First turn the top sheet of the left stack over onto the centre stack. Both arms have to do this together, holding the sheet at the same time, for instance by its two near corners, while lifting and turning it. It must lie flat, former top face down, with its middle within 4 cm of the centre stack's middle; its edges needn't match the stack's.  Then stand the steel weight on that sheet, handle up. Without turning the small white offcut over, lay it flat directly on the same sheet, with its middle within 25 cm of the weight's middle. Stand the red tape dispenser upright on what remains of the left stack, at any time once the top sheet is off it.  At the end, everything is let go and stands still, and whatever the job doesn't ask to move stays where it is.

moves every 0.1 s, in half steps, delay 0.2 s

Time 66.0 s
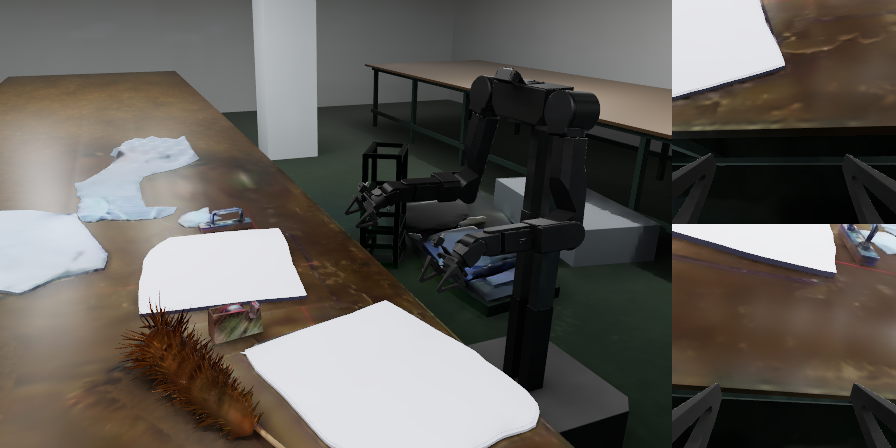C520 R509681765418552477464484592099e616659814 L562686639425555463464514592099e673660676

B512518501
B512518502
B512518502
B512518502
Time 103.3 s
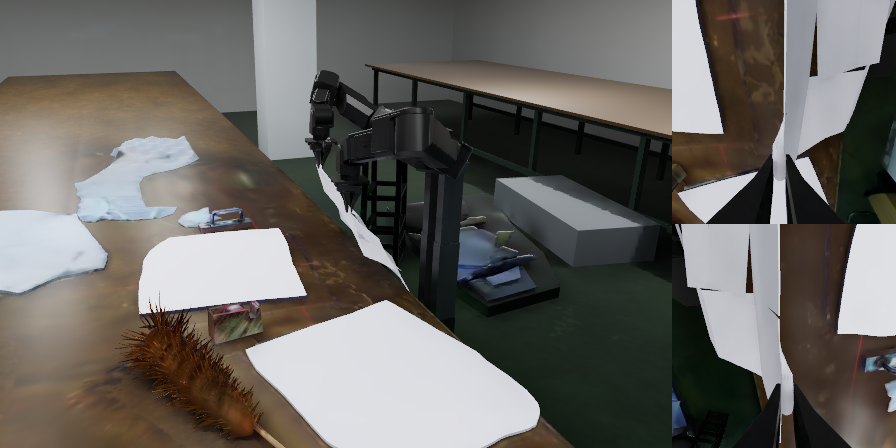C520 R482632764496600499403496476009e489564841 L505640670496600499597504523009e544561609

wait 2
R483506494 L484504497501498498500
R463508489500498500500 L471506492
R421510477503496499500 L436508484501492498500
R388510468503496499500 L410510477498490499500
R369514463504498501500e439510439 L397514475498490499500e447528513
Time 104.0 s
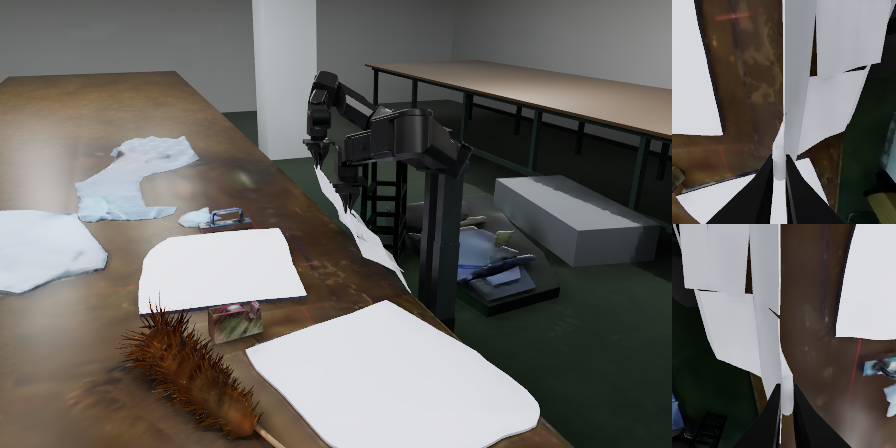C520 R479633763498600498404497473009e487565839 L503641669498600500597502523009e542562609

R368514465502500501500e441516437 L397514475499490497500e444532515
R371518462500500500500 L393518474500488500500
R370516461501500503500 L390516475499490502500
R376528466 L393528474497492501500
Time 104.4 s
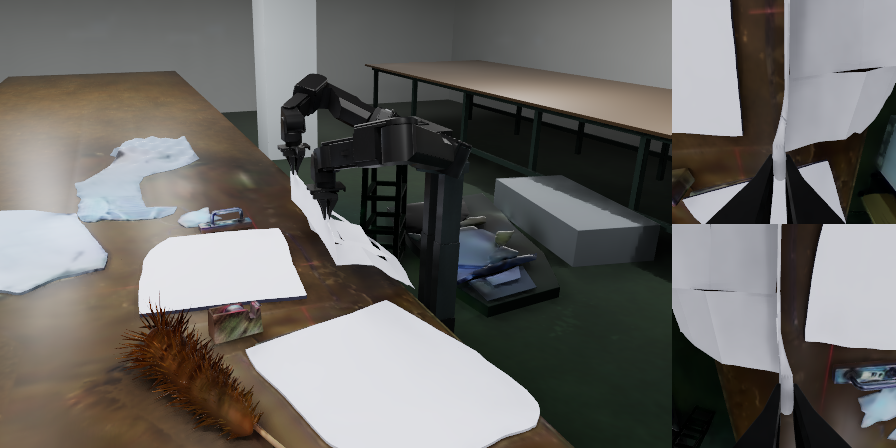C520 R457636757501600499405500468009e476567828 L487644665501600501596499528009e534567611

R380538469501502503500 L393536474497492501500
R389548472 L395546474
R392554469501506504500 L395552474
R400556472500506506500 L401554474496496505500e440560534
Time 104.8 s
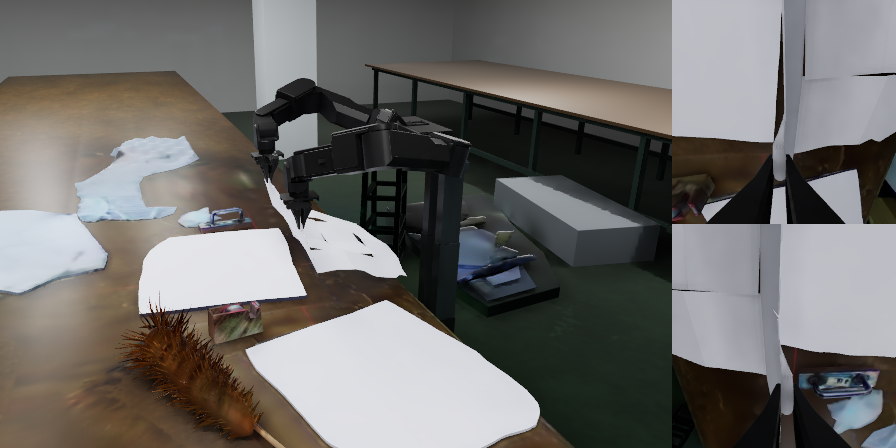C520 R435642751501600499406501465009e466570815 L468651660502600501595498531008e523572617

R404554473500504506500 L405552476497496508500e445562532
R407552474499504510500 L415552481499494508500
R412552472495506513500e473562450 L418550480494494513500
R421552477494506517500e481564468 L426546481492498518500
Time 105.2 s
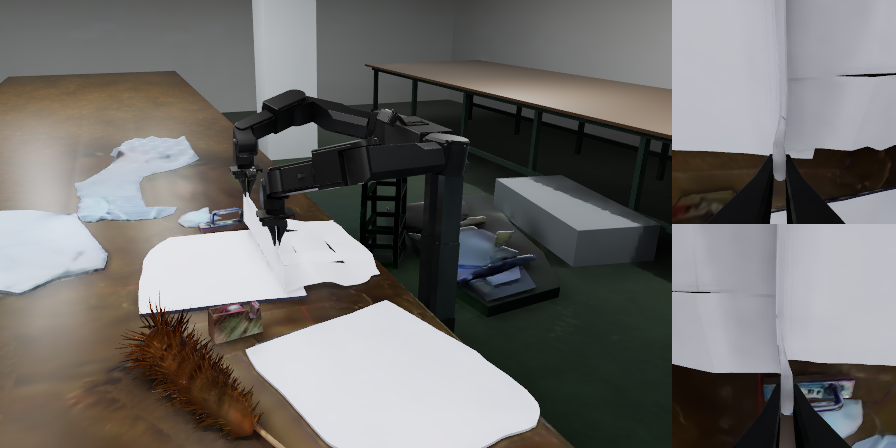C520 R417654746498600499406497465009e459579802 L451662655499600500595501531008e512583622

R423554478490506522500 L436550482493498521500
R426544476488504534500 L443546482489498532500
R428536477485504543500 L443540482484500541500
R435524480486500540500 L450528485486502535500
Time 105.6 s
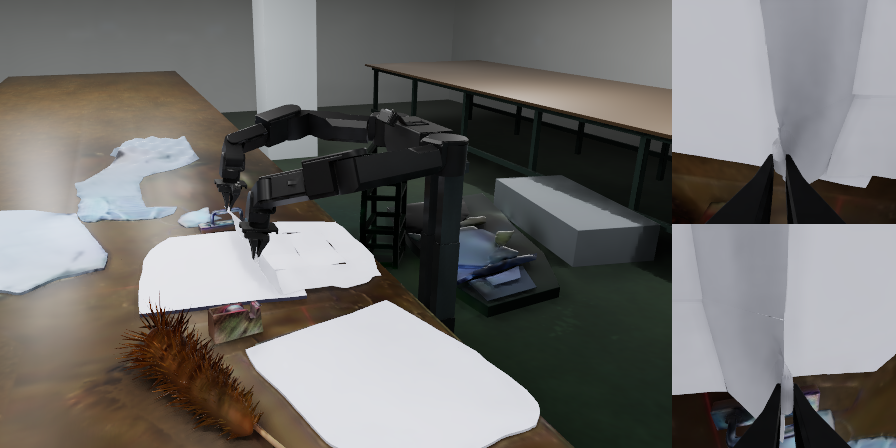C520 R401664740482598493408480467008e455590796 L435670651481598494592520532009e507590626

R438516483487500531500 L451522483490502530500e499540496
R429500480489500532500 L438512478490500530500e492538506
R421494477491502533500 L433512479493498527500
R420498474491504531500 L428510471487498525500
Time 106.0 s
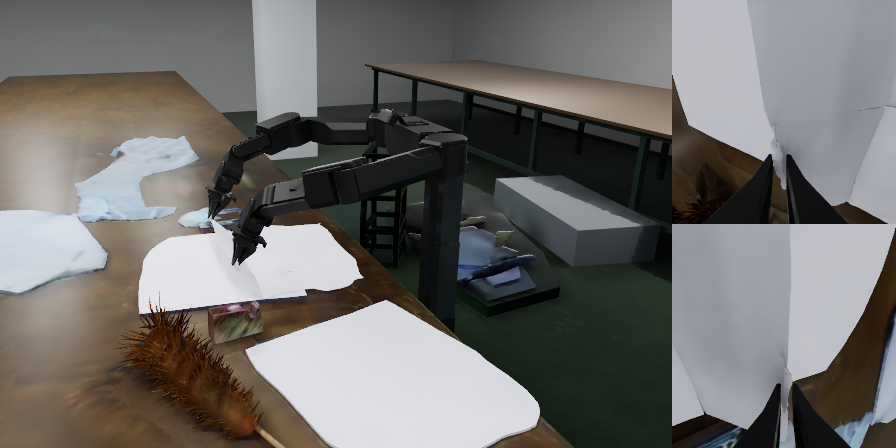C520 R387668736455588483417452471008e454597796 L422673647453587485582549528010e506596626

R419500478491504531500 L426514470486498527500
R421502479491502531500e494536456 L427516473486498527500
R421502477492502529500e495540447 L429520473487498525500
R422506480488506528500 L428520469485498525500
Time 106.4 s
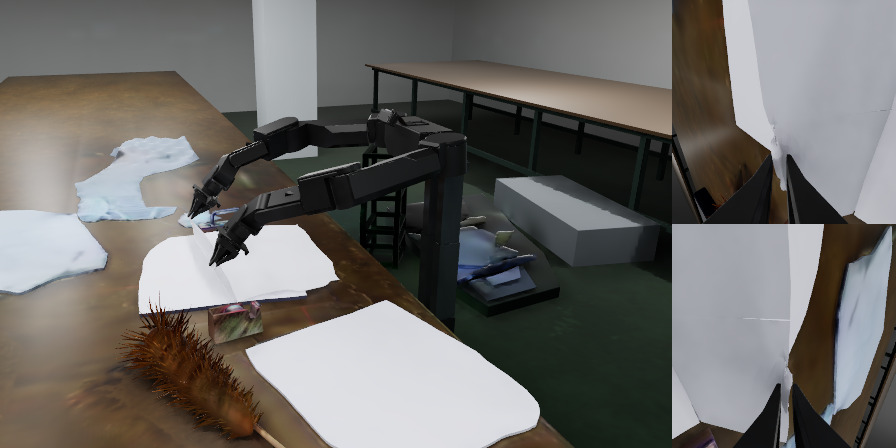C520 R370666730435572476432431475008e453601789 L406671641434572480568569524010e503600630

R421500479490506530500 L429518467487496525500
R426500481493504527500 L435518469488496523500e466556567
R431502485495504526500 L441520473486496521500
R449502493498506518500 L460522482495494513500
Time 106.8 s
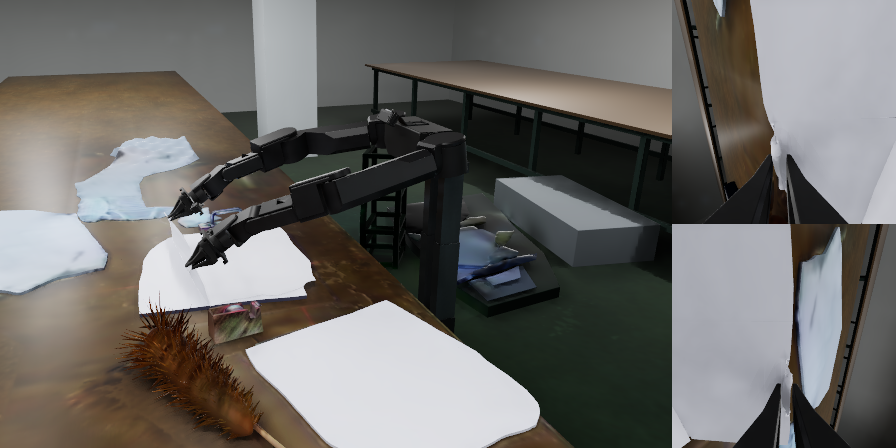C520 R355665724422554470448416483008e453608777 L390670636420554475551584518010e497607640

R469484504501508511500 L477502492494496506500
R482498511501506509500 L489510494494498504500
R489504509502502505500 L490508505
R491506507e512514460 L493512508e493514519
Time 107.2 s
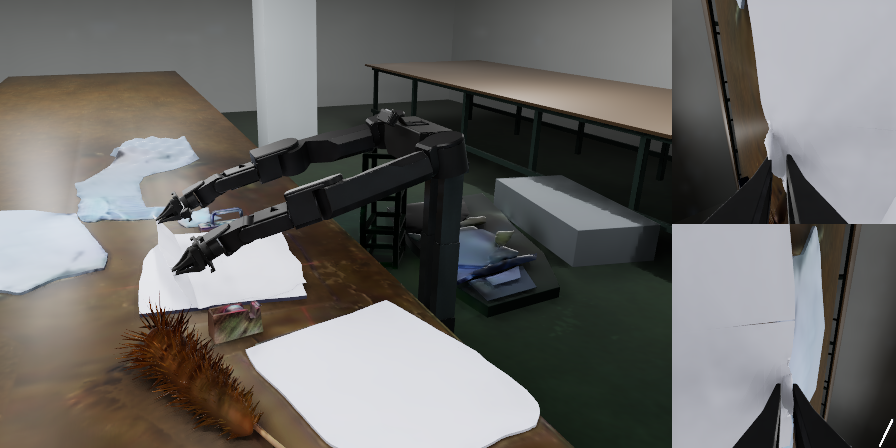C520 R348666720416545469457411487009e455613758 L383671632416545471542589516010e492614650

R491500507e512510460 L493508508e493510519
R490492511510504508500 L494502504
R494492504 L497498503
R495494507 L497498503
